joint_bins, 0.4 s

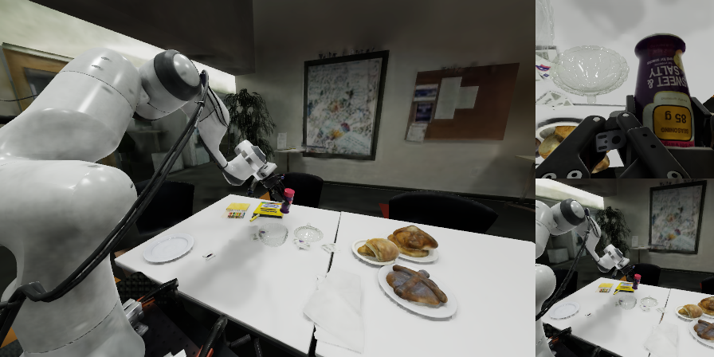R joints 31 43 -27 -98 -34 149 109, 733 19 129, 34 -50 -79, 90 41 13, 51. Camera -16 -392 494, 79 55 -28, 57 -82 -3

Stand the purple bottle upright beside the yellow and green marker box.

140 155 114 142 111 130 137 31
